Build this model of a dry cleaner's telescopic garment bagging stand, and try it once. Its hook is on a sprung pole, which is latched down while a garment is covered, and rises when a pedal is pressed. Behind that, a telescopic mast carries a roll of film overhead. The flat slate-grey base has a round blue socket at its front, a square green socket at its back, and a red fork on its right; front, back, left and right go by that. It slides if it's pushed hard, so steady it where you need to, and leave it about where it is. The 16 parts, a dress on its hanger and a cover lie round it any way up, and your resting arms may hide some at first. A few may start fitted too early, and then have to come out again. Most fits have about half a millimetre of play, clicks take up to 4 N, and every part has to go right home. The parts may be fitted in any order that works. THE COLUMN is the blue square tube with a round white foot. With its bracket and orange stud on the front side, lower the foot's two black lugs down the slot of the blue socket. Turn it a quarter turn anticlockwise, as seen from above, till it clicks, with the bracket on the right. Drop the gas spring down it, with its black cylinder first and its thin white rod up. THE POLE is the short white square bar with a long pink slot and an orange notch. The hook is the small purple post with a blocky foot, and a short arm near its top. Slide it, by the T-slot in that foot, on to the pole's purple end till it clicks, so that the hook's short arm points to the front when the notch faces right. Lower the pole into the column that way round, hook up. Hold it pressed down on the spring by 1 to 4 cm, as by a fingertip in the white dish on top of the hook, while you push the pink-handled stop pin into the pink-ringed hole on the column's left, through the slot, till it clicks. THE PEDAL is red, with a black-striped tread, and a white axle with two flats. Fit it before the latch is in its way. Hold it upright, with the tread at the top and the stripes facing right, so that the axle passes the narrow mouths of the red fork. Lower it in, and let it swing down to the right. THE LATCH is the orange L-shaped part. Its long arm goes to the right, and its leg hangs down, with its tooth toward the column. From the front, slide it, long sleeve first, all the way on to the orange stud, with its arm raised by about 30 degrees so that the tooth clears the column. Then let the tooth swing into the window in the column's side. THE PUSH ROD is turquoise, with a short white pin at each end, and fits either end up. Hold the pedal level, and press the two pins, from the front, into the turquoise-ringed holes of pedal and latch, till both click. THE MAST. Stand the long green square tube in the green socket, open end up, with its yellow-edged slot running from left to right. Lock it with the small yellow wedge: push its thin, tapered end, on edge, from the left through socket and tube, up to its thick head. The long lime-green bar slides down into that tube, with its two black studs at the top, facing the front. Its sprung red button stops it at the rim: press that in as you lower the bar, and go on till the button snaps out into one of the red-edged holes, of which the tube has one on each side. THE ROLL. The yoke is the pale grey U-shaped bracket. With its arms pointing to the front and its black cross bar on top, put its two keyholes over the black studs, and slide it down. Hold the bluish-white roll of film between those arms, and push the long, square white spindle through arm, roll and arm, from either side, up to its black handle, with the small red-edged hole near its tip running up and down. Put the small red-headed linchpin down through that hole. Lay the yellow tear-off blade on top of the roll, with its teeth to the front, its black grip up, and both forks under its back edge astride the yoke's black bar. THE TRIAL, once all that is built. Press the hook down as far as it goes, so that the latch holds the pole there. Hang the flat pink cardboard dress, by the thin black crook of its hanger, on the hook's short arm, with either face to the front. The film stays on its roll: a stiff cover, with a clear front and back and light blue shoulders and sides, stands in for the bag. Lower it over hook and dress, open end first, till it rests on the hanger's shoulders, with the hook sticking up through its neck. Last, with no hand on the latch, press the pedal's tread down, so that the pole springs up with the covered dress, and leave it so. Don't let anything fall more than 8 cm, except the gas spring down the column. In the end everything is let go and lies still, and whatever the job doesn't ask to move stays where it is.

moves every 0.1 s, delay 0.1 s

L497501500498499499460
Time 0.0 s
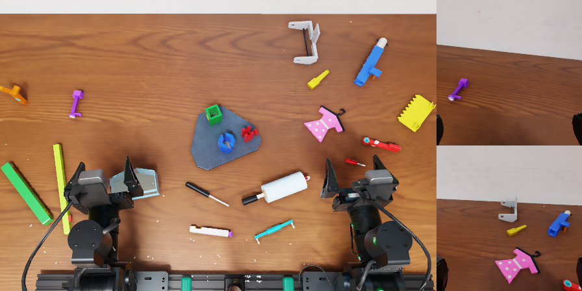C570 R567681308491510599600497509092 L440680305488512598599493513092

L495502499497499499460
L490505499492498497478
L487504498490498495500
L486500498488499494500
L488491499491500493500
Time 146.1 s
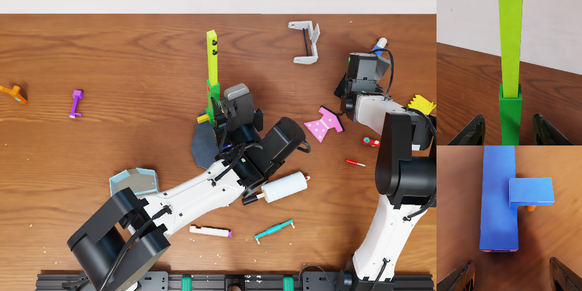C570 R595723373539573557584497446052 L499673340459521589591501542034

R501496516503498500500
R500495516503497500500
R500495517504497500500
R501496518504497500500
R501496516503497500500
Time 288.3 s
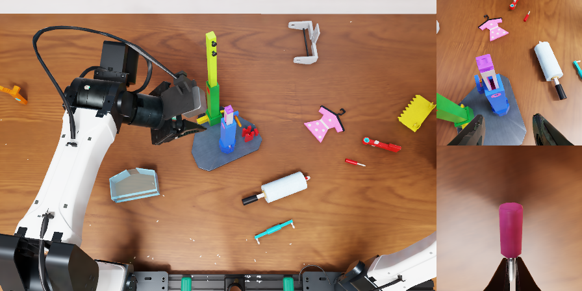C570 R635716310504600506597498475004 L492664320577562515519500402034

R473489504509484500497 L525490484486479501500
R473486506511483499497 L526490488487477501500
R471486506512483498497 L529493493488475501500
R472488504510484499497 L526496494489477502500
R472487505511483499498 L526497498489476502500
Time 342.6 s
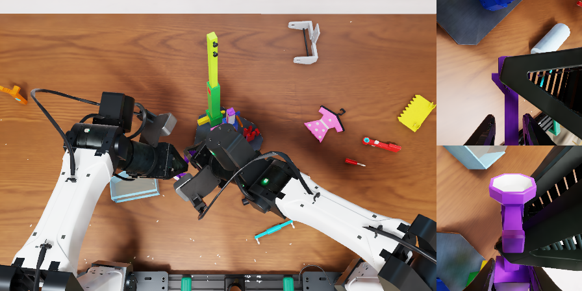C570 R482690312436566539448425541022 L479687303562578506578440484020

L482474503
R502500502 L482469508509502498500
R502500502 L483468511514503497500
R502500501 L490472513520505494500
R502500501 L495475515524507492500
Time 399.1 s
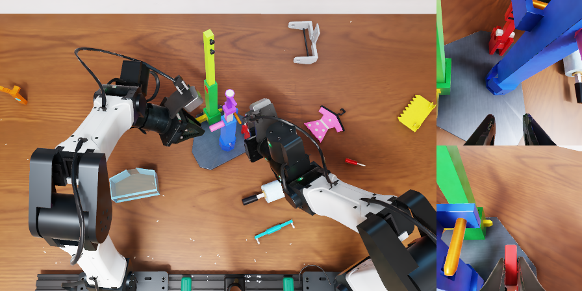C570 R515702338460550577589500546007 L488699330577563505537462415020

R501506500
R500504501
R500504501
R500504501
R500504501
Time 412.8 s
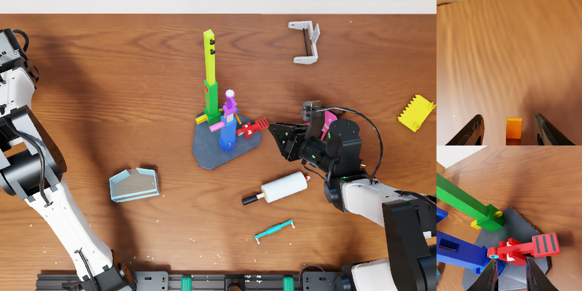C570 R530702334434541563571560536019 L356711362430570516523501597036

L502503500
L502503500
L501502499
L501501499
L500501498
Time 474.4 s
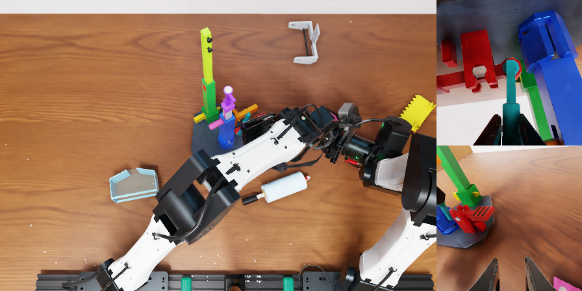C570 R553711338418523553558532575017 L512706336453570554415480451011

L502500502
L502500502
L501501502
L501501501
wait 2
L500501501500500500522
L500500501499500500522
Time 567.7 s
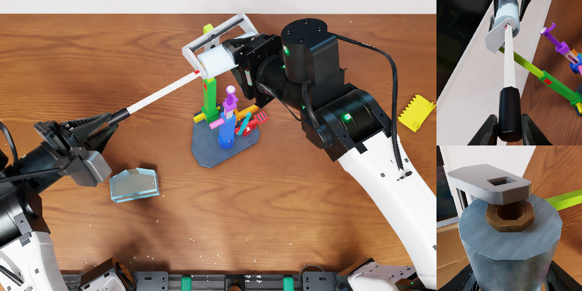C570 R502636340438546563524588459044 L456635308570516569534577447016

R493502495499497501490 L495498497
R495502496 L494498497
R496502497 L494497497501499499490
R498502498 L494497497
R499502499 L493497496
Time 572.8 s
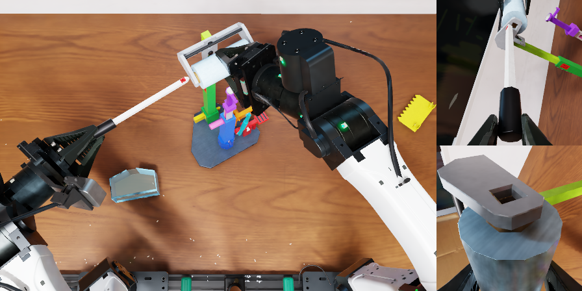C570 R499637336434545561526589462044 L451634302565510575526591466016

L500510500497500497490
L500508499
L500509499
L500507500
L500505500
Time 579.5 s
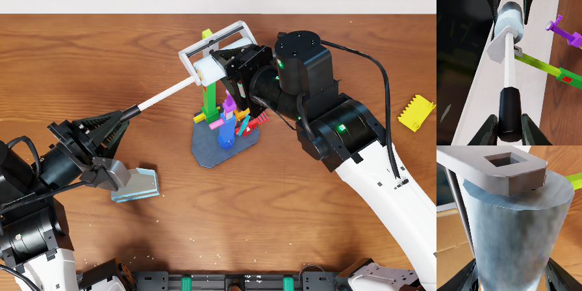C570 R497637335432544559526589463045 L460637310568510572525590465016

R506500504501503499500
R504500503
R503500502
R503500502
R503500502
R503500502
R503500502
R503500502
R502500503
R502500503
R502500503
R502500503
R502500502
R502500502
R502500502
R502500502
R502500502
R502500502
R502500502
R501500502
R501500502
R501500502
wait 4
R500500501
R499500500
R499499500
R498499499
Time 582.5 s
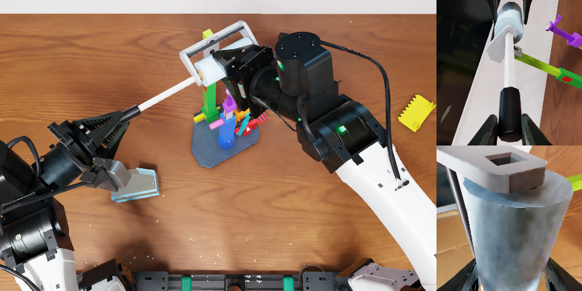C570 R498637335433544560526589463045 L460637310569510572524590465016

R497499499
R496499498
R497499498
R497499498
R497499498
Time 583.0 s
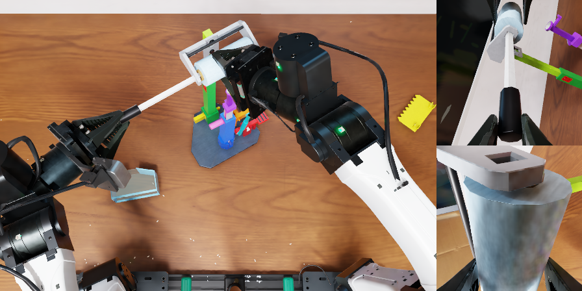C570 R498637335434544561526589463045 L460637310568510572524590465016

R497499498
R497499498
R497499498
R497499498
R497499498
R497499498
R497499498
R497499498
R497499498
R497499498
R498499499
R498499499
R498499499
R498499499
R498499499
R498499499
R498499498
R498499498
R498499498
R498499498
R498499498
R498499499
R498499498 L500499499
R497498497 L501497498
R498498497 L502497498
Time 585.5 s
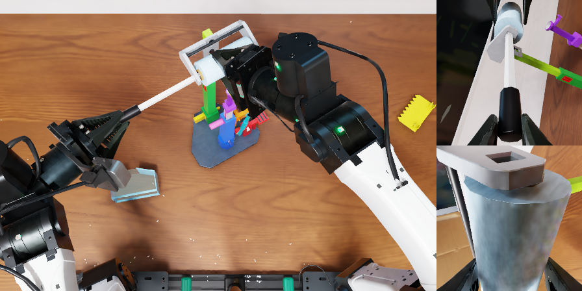C570 R498637335435544561526589463045 L460637310568510572525590465016

R499497498 L502497499499501500490
R499497498 L502497500
R499496498 L503496501499500500490
R499496498 L505496503
R499496498 L507497504
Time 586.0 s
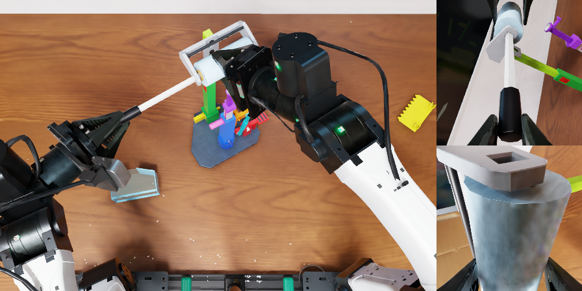C570 R498637335435545561526589463045 L460636310568511572526589462016

R499496498 L507497504
R499496498 L507497505
R499496498 L508498505
R499497498 L508498505
R499498498 L508498505
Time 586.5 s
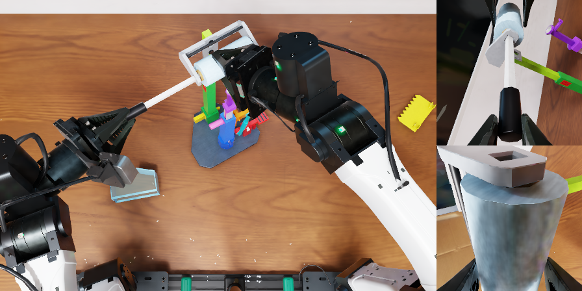C570 R498636335435545561526589463045 L463636311568512573525589462016

R500498499 L508499505
L508499505499501499490
L508499505
L508499505
L508498506
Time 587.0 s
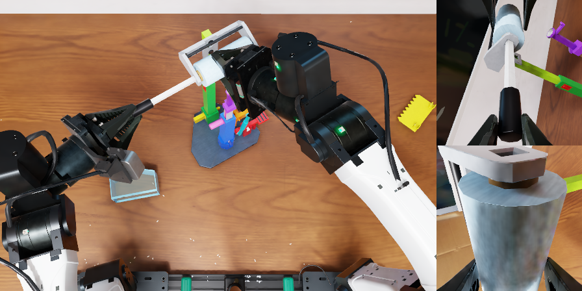C570 R497636335435545561526589462045 L465636313568512572526588461016

L507498505
L506498504
L504498503
L503498502
L503498502
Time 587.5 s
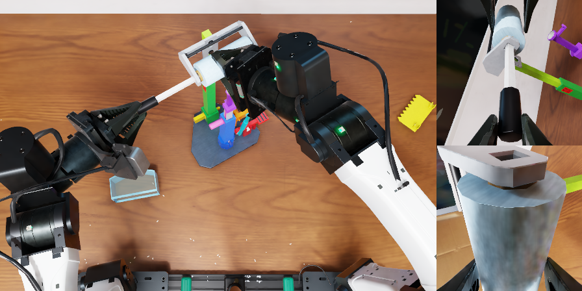C570 R497636335435545561526589462045 L467636314568512572526588461016

L503498502
L502498501
L501498501
L501498500
L501498500
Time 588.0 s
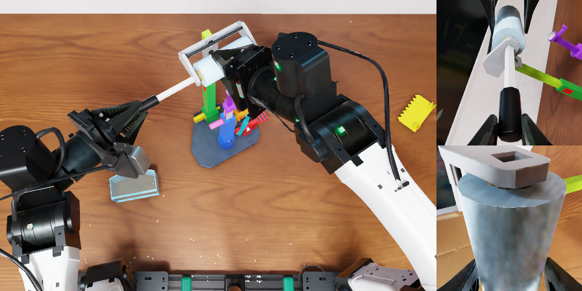C570 R497636335435545561526589462045 L467636314568512572526588461016

L501498499
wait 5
L502498500
L503497501
L505498502
L506498503
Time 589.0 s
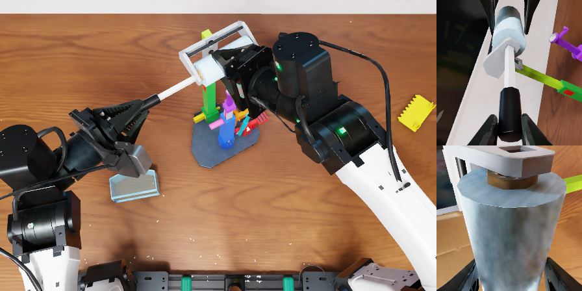C570 R498635334434544561526589463045 L468635314568512572526588461016

R500502500 L506499503
R500502500 L507499504
R500502500 L507499504
R500502500 L507499504
R500502500 L507499503
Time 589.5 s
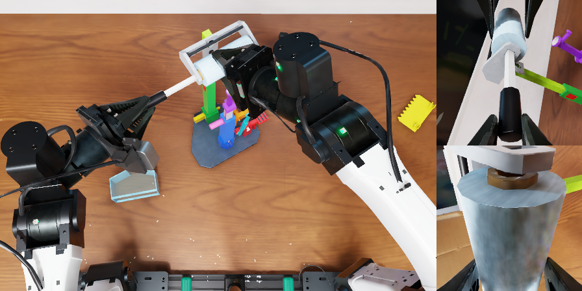C570 R498635334434544561525589463045 L471635316568512572526589461016

R500502500 L507499504
R499502500 L506499503
R500502500 L507499504500500500490
R500502500 L507499504
R499502500 L507499504
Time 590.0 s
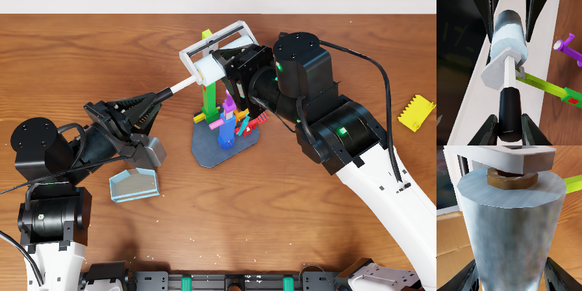C570 R498635334434544561525589463045 L474635318568512572526589461016

R500502500 L507499504
R500502500 L507499504499499500490
R499502500 L505500503
L504501503
L504501504
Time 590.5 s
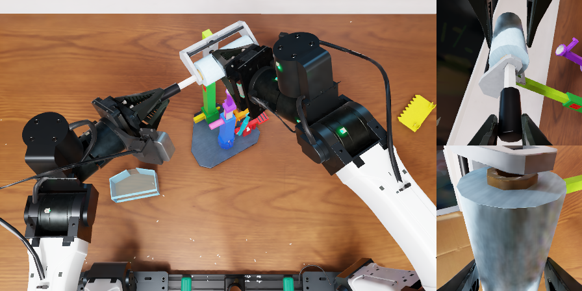C570 R498635334435544561525589463045 L476635319568512572526588461016

L504501504
L504501504
L504501504
L505502504
L505501504
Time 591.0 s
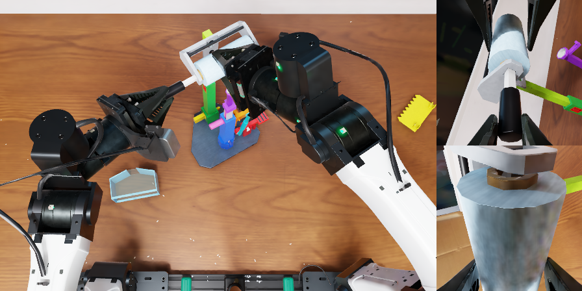C570 R498635334435544561525589463045 L478635320568513573526588461016

L505502504
L505501505
L505501505
L506501505
L506501505
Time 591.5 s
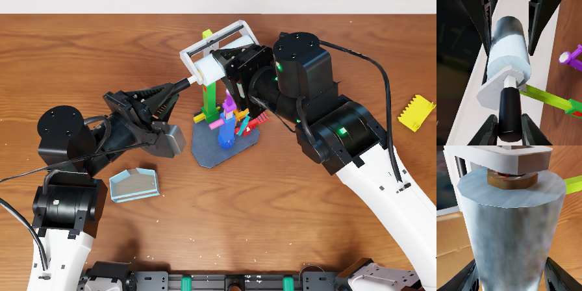C570 R498635335435544562525589463045 L480635322568513573526588460016

L506501505
L506501505
L504501504
L504501503
L502501502
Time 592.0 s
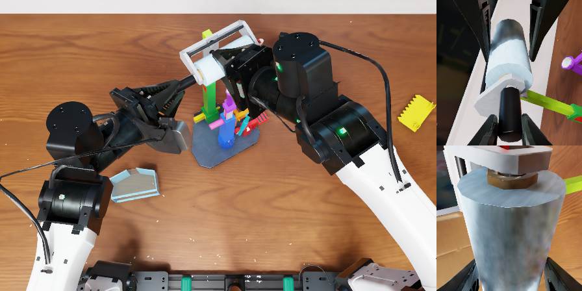C570 R498635335435544562525589463045 L482635323567513573526588460016

L501501502
hold
hold
hold
hold
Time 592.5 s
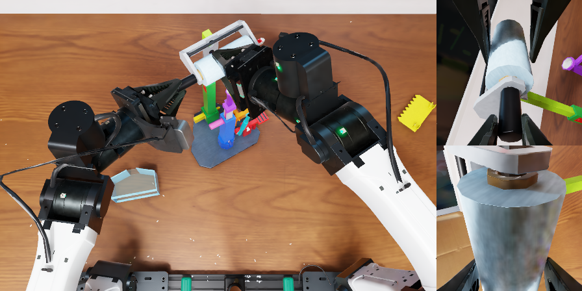C570 R498635334435544562525589463045 L483635324567513573526588460016

hold
R500501500499500500512
R500501500500500500512
R501501501500500500507
R502501501
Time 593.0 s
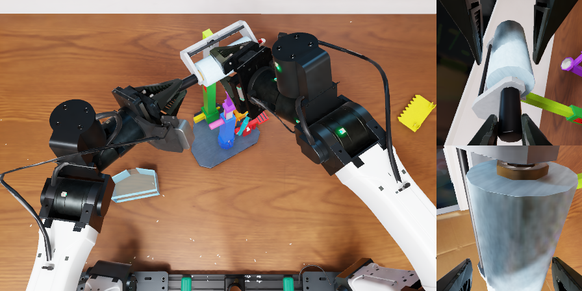C570 R497635334434544561525590463056 L483635324568514572526588460016

R502503501
R502502501
R502502501
R502502501
R502502501
R501502501
R501502500
hold
R500502500
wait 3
L500500499500500500514
L500500499500500500512
L500500499500500500509
hold
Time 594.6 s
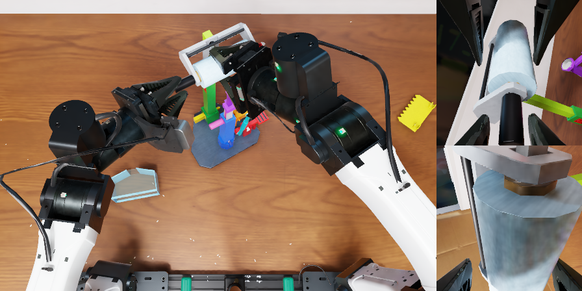C570 R497635334434544561525590463056 L483635324568513572526588460028

hold
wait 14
R503498498 L497500499
R506496496500501500500 L495499497
R513491489 L491497491
R520485482 L487494486
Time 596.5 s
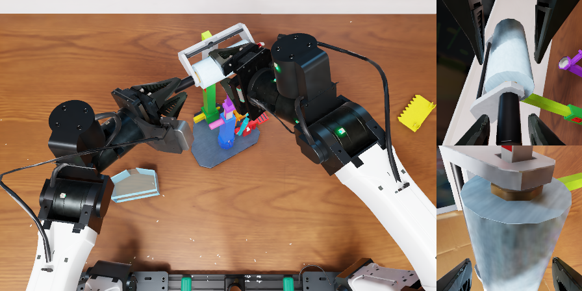C570 R497637334435546560527588461056 L482636323567515572526587458028

R530484476503501502480 L485491481503501500500
R538488473503501502480 L486492479503502500500
R531494481502501501490 L491496484502502501500
R527503485 L495499488502503501500
R528512487 L496501491
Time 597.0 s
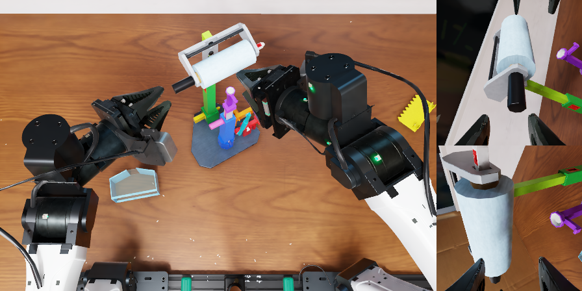C570 R508636326436546561526588461037 L476633318566514573527587460028

R531516486503500501500 L495501491
R531513486504498501500 L497501493
R530513486504495500500 L499502495
R525511489504494500500 L500503497
R519510489503488496500 L500503497
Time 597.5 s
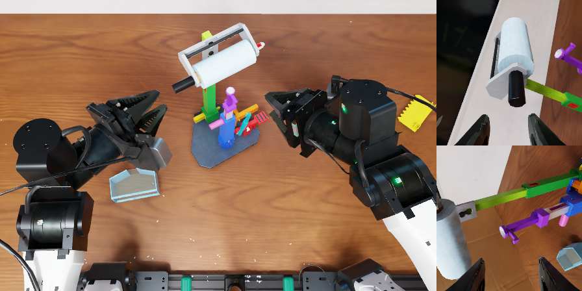C570 R522648321437549560528587459037 L475632316567513573526588460028

R517509489503484493500 L499503498
R516509490503479490500 L499503498
R513506492505476489500 L500503498
R511500495507473489500 L500504499
R511495497510472489500 L500504500
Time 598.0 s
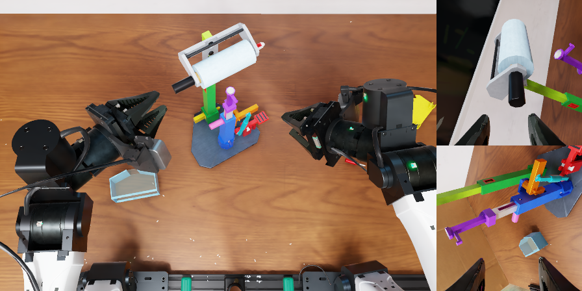C570 R531659317434562543545578457037 L475632315568513572525588461028

R511495500511472489500 L500503500
R512498502512473489500
R514500503512473489500
R515501504511473489500
R516503506511474489500
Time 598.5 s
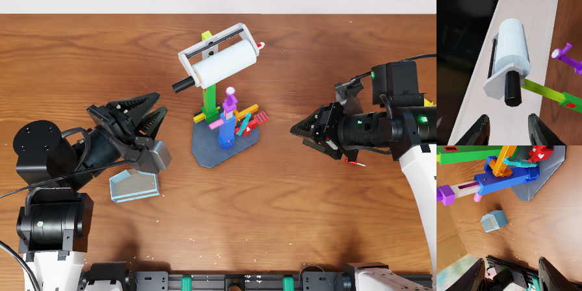C570 R537665313434573518568568473037 L475633315568513572525588460028

R517505507511474488500
R519508507510475487500
R520510508510475486500
R521512508509475486500
R521513507508475485500
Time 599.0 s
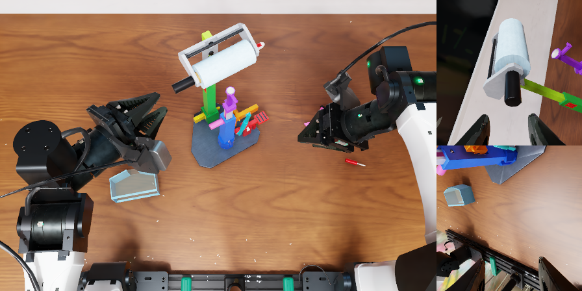C570 R542672313442581499581558498037 L475633315568513572525588460028

R522513507507476485500
R522514507506476485500
R521515508505476485500
R521516508504476485500
R521516508504476484500
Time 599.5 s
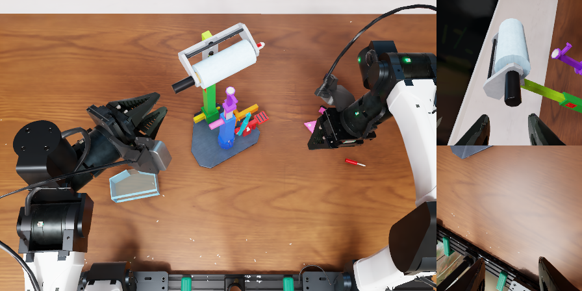C570 R551681313461591483587542526037 L475633315568513572525588460028

R520516507504476484500
R519516507503476484500
R520516508502476484500
R520516510502476484500
R521516511502476484500
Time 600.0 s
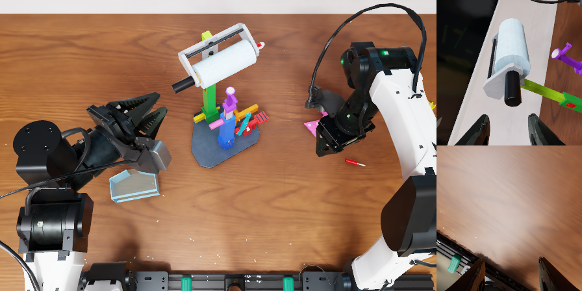C570 R557689313482595474582529549037 L475633315568513572525588460028

R520517512503476484500
R520518512503476484500
R520519510501476484500
R521521507499477483500
R521522507499477483500
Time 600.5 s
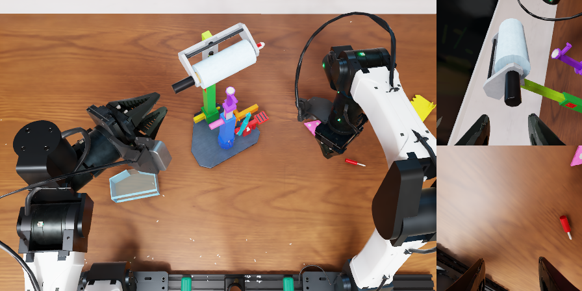C570 R563697316507596473568515572037 L475633315568513572525588460028

R521522508499477483500
R520521508498477483500
R519519508498479484500
R516513507498483487500
R514510507499486489500
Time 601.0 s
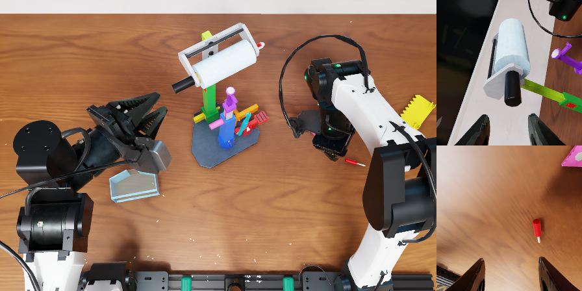C570 R569707319531592477548506588037 L475633315568513572525588460028

R511508507500488490500
R509508506500489491500
R508507505500490492500
R507506505500492493500
R507506505500492493500
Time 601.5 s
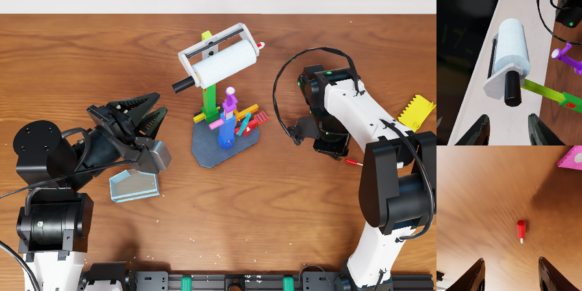C570 R572710320542589482536503593037 L475633315568513572525588460028

R506507506500492493500
R505505505500494494500
R503502503500496496500
R502500503501497497500
R501500503501498497500
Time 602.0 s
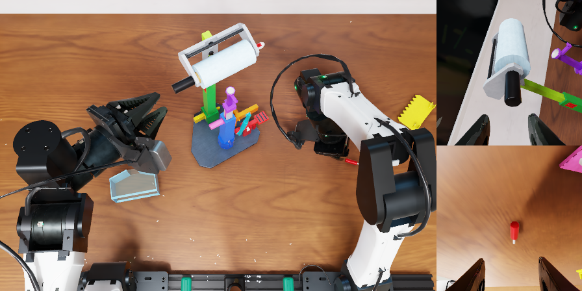C570 R574712321547587484529502596037 L475633315568513572525588460028

R501500503
R501500503
R500500503
hold
hold
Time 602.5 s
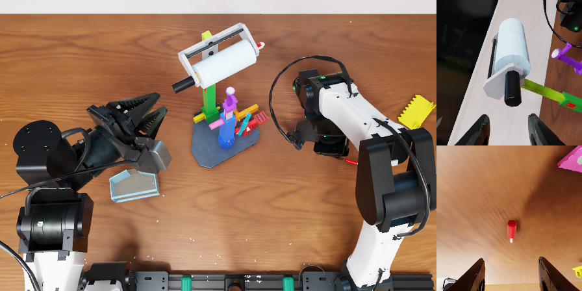C570 R574712322549586485527501596037 L475633315568513572525588460028

R503503500
R505506499501501501500
R509512497
R511515496500502501500
R513517495
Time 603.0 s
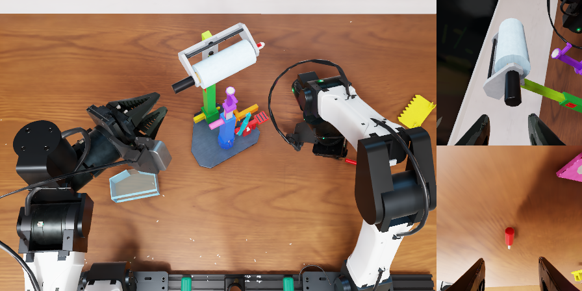C570 R574715322549586487527499596037 L475633315568513572525588460028

R515516494
R512511494
R511509495
R510508497
R510509496
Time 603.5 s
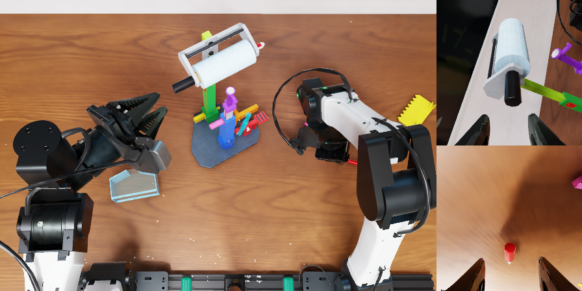C570 R577721321549586487527499596037 L475633315568513572525588460028

R509506495
R509506496
R509506497
R509507496
R509506495
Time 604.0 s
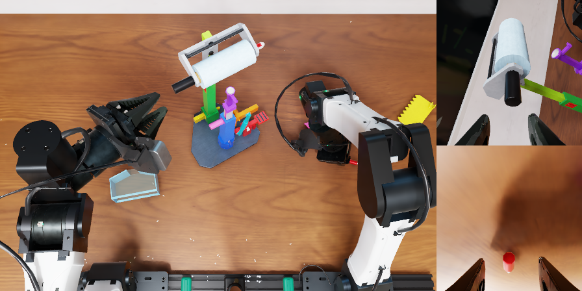C570 R579723321549586487527499596037 L475633315568513572525588460028

R508505496
R507503497
R506502497
R506501497
R506501497
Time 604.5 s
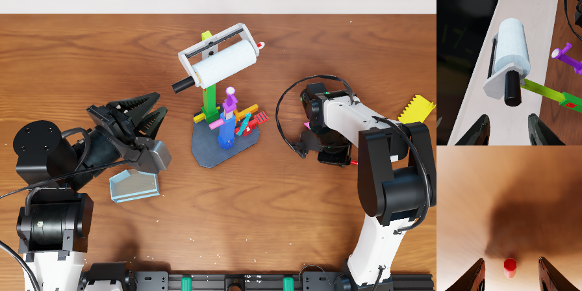C570 R579725320549586487527500596037 L475633315568513572525588460027

R505500498
R502500499
hold
hold
R500500500500500500464
